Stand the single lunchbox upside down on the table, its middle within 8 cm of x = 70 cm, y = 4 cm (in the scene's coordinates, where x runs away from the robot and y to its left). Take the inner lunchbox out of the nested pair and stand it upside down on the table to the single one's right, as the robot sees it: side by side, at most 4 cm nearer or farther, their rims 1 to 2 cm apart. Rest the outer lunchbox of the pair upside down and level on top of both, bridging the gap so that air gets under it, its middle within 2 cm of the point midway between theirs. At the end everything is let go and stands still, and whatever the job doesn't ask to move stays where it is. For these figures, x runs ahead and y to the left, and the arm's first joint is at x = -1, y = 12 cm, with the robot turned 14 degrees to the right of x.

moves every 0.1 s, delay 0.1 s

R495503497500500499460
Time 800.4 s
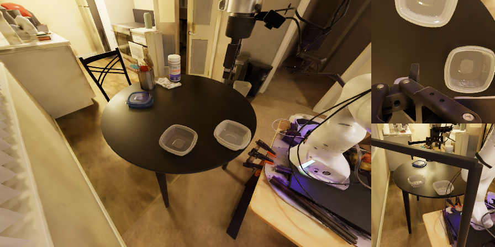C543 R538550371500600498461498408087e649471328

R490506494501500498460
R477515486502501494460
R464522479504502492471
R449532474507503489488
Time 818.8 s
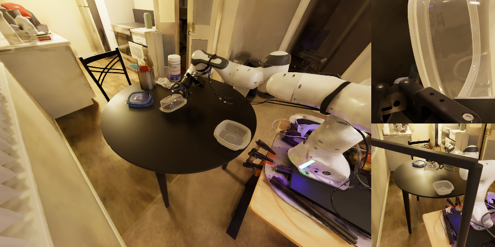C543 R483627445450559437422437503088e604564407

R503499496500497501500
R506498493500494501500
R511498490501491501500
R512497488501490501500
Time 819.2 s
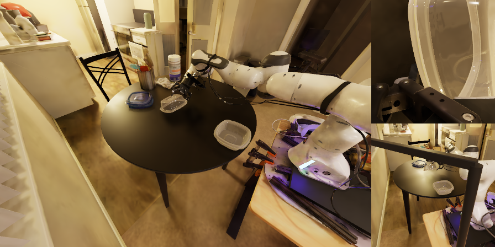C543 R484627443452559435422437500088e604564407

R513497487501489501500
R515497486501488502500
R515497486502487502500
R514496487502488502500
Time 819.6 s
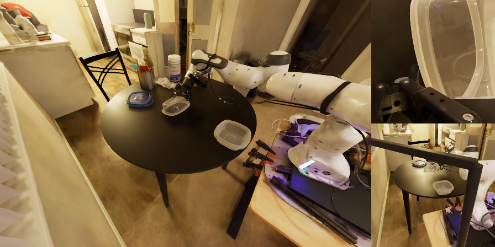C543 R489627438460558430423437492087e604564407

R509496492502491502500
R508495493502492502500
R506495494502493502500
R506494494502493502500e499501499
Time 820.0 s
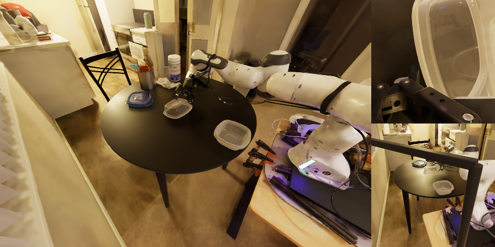C543 R493628435466558426424437485087e604564407

R503494497502494502500e499501499
R501492496501495503500
R498489496500496505500e500499500
R498487497500496505500
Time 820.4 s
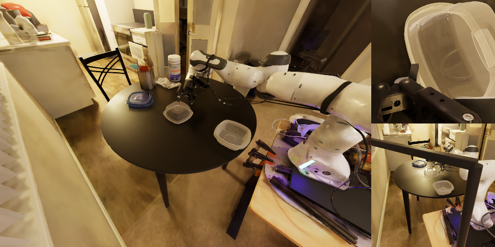C543 R497630433473560425423439479087e603564407

R498486498501496505500
R497486498501496505500
R496486499501497505500
R494486500501498505500
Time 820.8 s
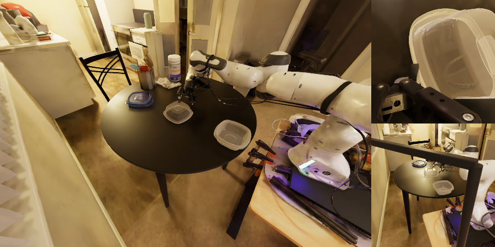C543 R498630431476560424424440477087e603564407

R493486501501499505500
R493487502501499506500
R494487502501499506500
R494487502501499505500
R494487502500500505500
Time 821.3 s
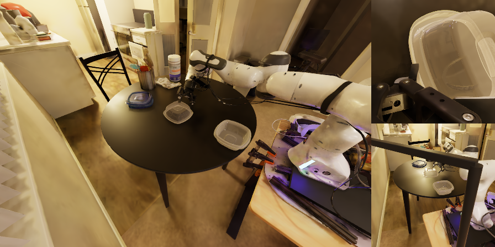C543 R498629431476560424425439476087e603564407

R495490501500500504500
R497495500
R498499499
R499501499
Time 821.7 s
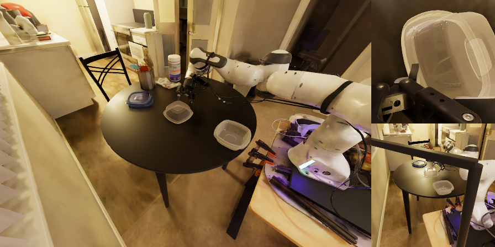C543 R497626432475560424427437475087e603563407

R498501499
R498502498
R498502498
R499502498
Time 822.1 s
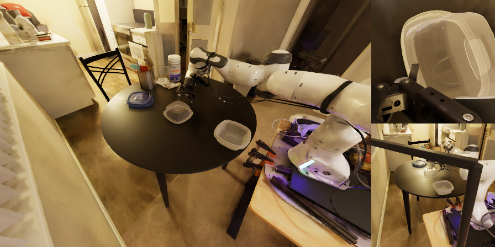C543 R497626432474560424427436474087e603563407

R500502499
hold
hold
hold
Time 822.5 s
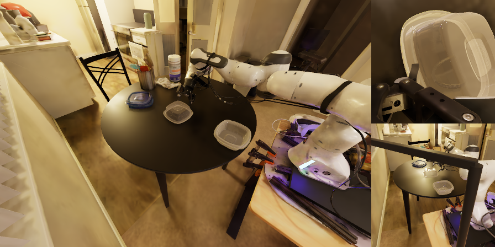C543 R497626431474559424428435475087e604564407

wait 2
R499494504
R499488508501501500500
R498474519503503502500e500489502
R498460529505504503500
R498444537507505505500
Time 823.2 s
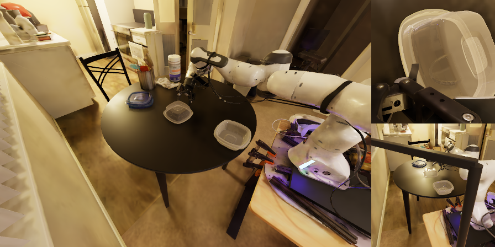C543 R496624433472559425428435475087e604562408

R499435540508505505500
R497433534508504505500
R494435527507503505500
R495457516505502502500
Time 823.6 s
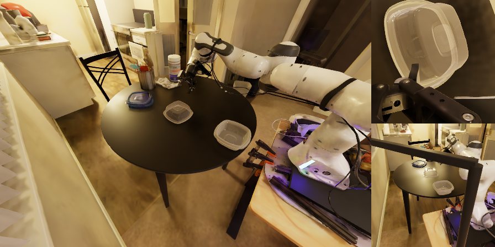C543 R496606444464563431432432473087e606555410

R496477508
R499494503
R500502502
R500503502
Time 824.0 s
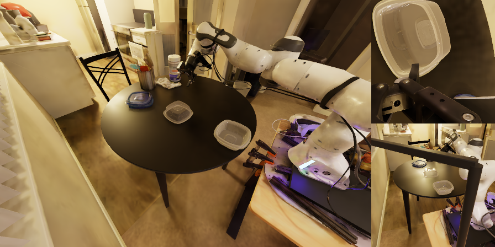C543 R494597447462564434434431471087e607551410

R500502502
R500502501
hold
R502501501
R502500501
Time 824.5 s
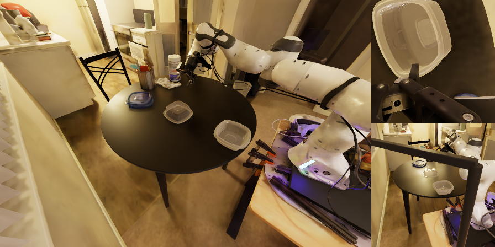C543 R494598447462564434433431472087e605551409

R502498501
R501497501
R501497500
R501497500
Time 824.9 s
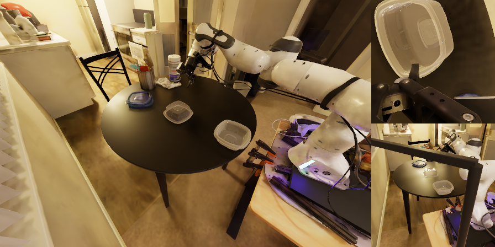C543 R494598447462564433432432473087e604551409

R501497500
R501498500
hold
hold
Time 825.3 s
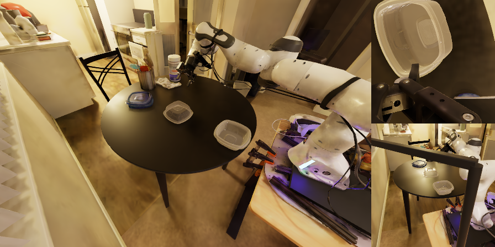C543 R494597447462565434432432472087e604550409

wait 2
R501500501e502501501
R500498506501502500500e501499501
R500493515502505500500e500497500
R500488525503509499500e499495499
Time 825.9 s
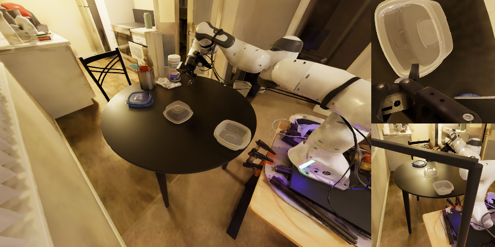C543 R495597448462565434432432472087e604550409

R500483536504513498500e496492498
R500479544505517497500e493490496
R501477550505520496500e490487494
R502476553504522496500e487485492
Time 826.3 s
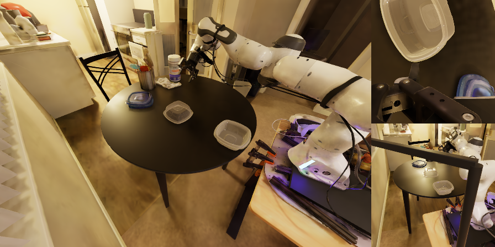C543 R496593458457569442427436476087e605548409

R506477555503524495500e484483490
R509479556502525494500e481481488
R510481553501527494500e479478485
R511484546498527494500e478474483
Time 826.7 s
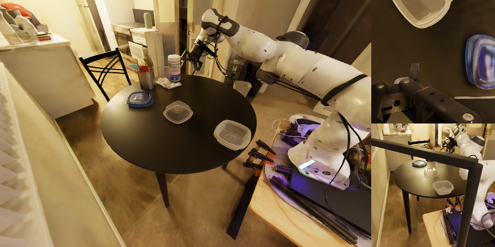C543 R501587475451576457419442490087e604545408

R514490539497527493500e478471482
R517498534497526491500e478471481
R517505527497525489500e478470479
R515509517496524488500e480469478
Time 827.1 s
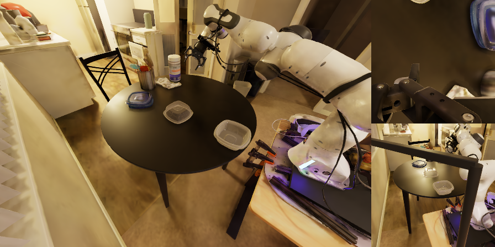C543 R507586487450580468414450511087e599539404

R511513505495521488500e481467477
R508516493495518488500e482464475
R504519482496515487500e483461473
R500520471497512486500e484458470
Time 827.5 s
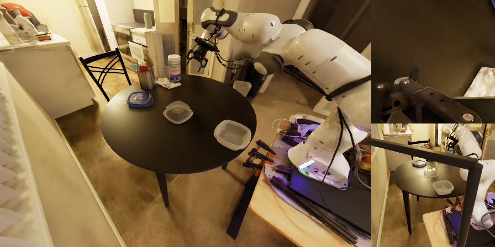C543 R511592488458587474411465529087e594532399

R495519461498508486500e486457469
R492517453500505486500e489456468
R489514448502502486500e492456468
R487510445504499487500e495456468
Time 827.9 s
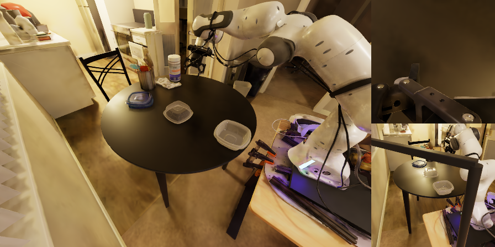C543 R509600476473593474407482532087e590523392

R485506443506496489500e498457468
R484502443508494490500e501458469
R484499443509492492500e504460470
R484495445510491494500e506462471
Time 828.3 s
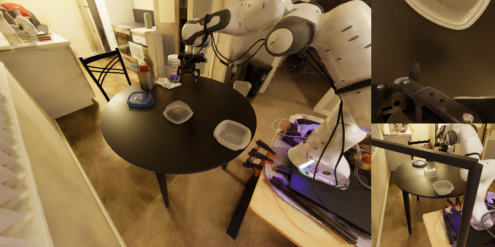C543 R501604456490597478403495523087e587514383

R484493448511491495500e508464473
R485491452512491497500e509467475
R486490456511491498500e510470478
R488489462510492500500e510473480
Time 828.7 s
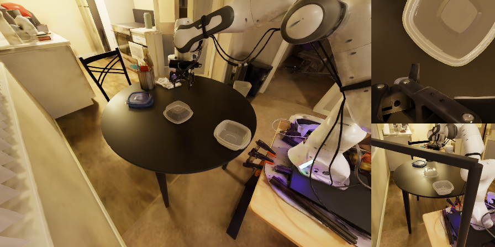C543 R493604437500599487400500507087e587506375

R491489469509493501500e510477483
R494490478509495501500e510480487
R497492486507498502500e509484490
R499494495505500502500e508488494
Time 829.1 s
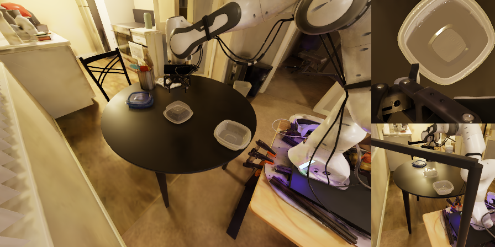C543 R488601423502600496400502494087e588501370

R502495504503503502500e507492498
R503497510503504502500
R503497513502505503500
R503498513502505503500
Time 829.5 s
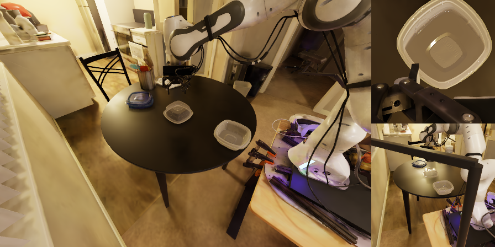C543 R488601420503600498400503491087e588499368

R503497512501505503500
R503497512501505503500
R504497510501505502500
R503497506501503501500
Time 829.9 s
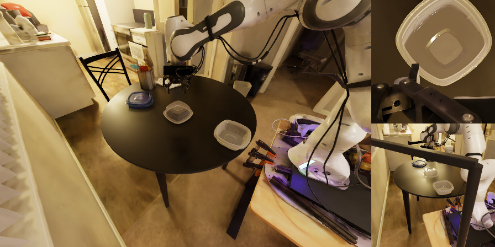C543 R488600422501600499400501493087e589498368

R501498502
hold
hold
R498501499
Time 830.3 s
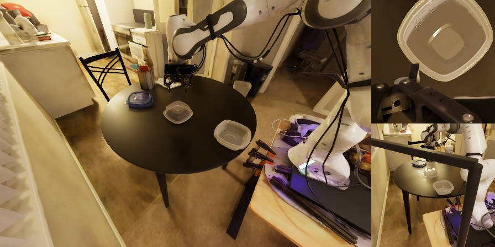C543 R489600423500600500400500495087e590498368

R498501499
R498501499
hold
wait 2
R500501502
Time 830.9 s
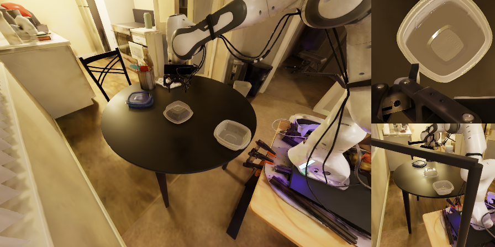C543 R489600423500600500400500495087e590498368

R500501502
R500501502
R500501502
R500501502
R500501502
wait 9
R498509500
R498519500
R499538500
R500553500
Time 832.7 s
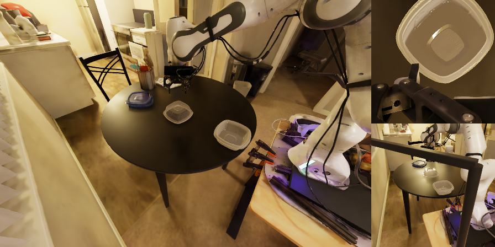C543 R488602423500600500400500495087e589499369

R501558499
R502556499
R502541498
R502526498
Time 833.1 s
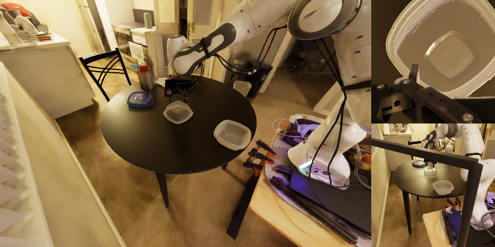C543 R488620424500600500400500495087e585505371

R502510499
R502500499
R502496500
R502496499
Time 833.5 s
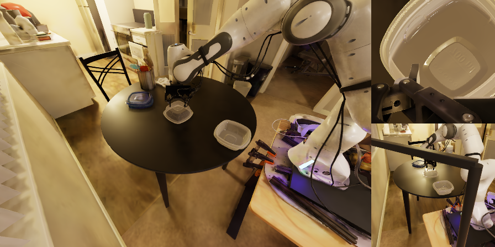C543 R488625423501600500400500495087e583508372

R502496499
R502496499
R502496499
R502496499
R503496499
R503498499
R504499499
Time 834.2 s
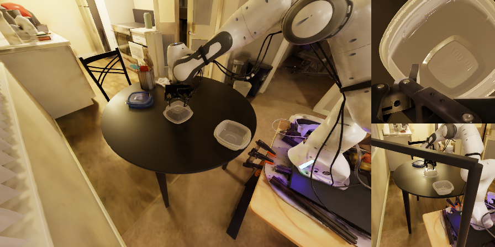C543 R487624424500600500400500495087e584507372

R504501498
R503501498
R502500499
hold
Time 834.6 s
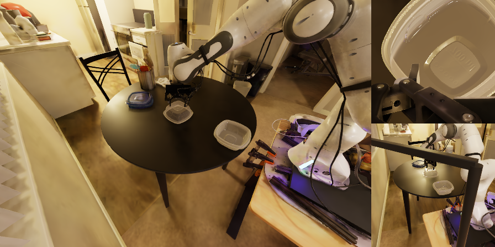C543 R488624423501600500400501495087e584507372

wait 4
R500503500
R500505500
R500506500
R499507500
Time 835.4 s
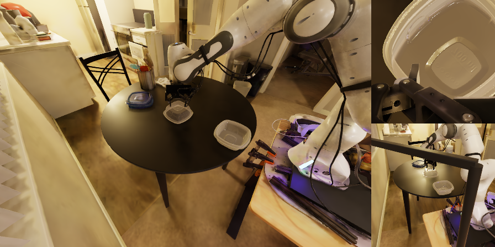C543 R489624423501600500400501495087e584507372

R498507501
R498507501
R497507502
R496507502
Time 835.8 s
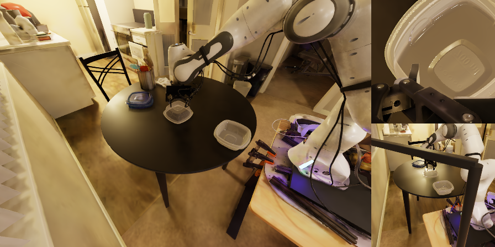C543 R489625423502600500400501495087e584507372

R496508503
R495508503
R495509503
R494509503
R494510503
R494510503
R494511503
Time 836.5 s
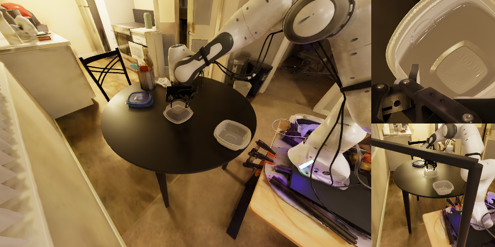C543 R490626422502600500400502495087e584507372

R494511503
R494511503
R493511503
R493510503
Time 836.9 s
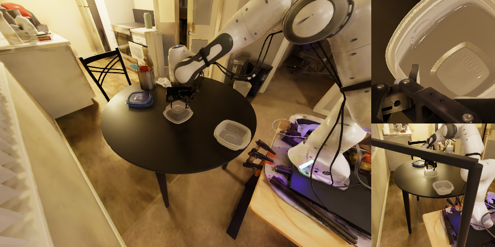C543 R490627422502600500400502495087e584507372

R494510503
R494510503
R494510503
R494510503
R496510502
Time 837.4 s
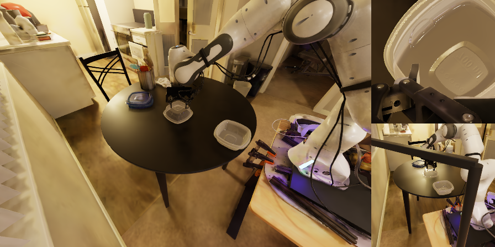C543 R489627423501600500400501495087e584507372

R500500500
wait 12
R500504500
R500505500
R500505500500497500500
R500506500500495500500
R500506500500490500500
R500506499500485500500
R501507498499480500500
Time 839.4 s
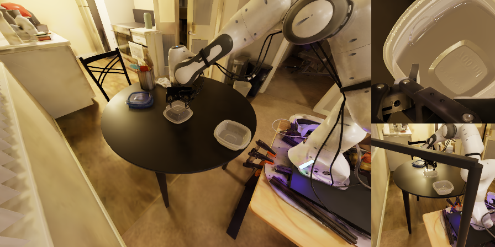C543 R489627423501600501400501491087e584507372

R501508497498478500500
R501509496498478500500
R501510496498479499500
R501510496498483499500
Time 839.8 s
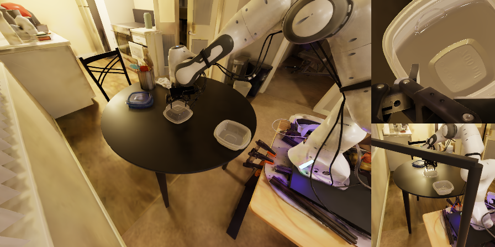C543 R489627424500600502404501473087e584507373

R501510495497487499500
R501510495497491499500
R501511495497494499500
R501511496497495499500
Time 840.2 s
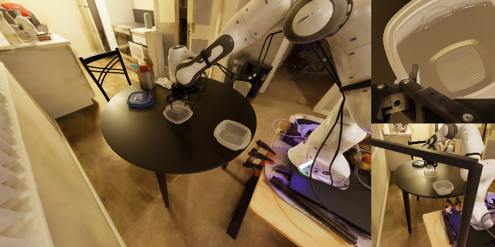C543 R489627424500600503407501464087e584507373

R501510496497496499500
R500500500500500500500
hold
hold
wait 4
